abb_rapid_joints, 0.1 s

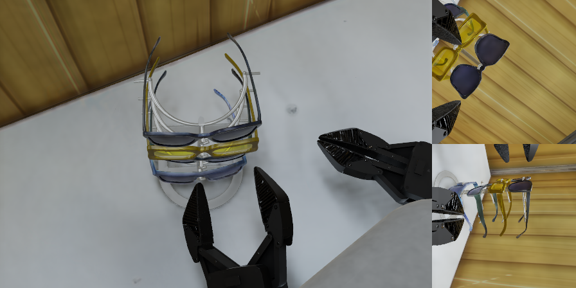R joints 27 -25 -4 -92 -25 -28 47, 361 -213 126, 72 69 -5, 69 -72 1, 4. L joints -4 19 -75 -89 23 -55 47, 348 -50 214, 96 -22 17, -27 -75 60, 84. Camera 150 49 891, 33 -14 -93, -39 -92 0
T_ROB_R: MoveAbsJ [27.3,-24.8,-3.6,-92.1,-24.6,-27.6,46.8], vmax, fine, tool0;
T_ROB_R: g_MoveTo 3.8;
T_ROB_L: MoveAbsJ [-4.1,18.6,-75.1,-89.2,22.6,-55.5,46.8], vmax, fine, tool0;
T_ROB_L: g_MoveTo 84.1;

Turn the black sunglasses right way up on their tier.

T_ROB_R: g_MoveTo 3.7;
T_ROB_L: MoveAbsJ [-3.8,21.2,-76.0,-90.7,23.9,-56.3,45.8], vmax, fine, tool0;
T_ROB_L: g_MoveTo 83.6;
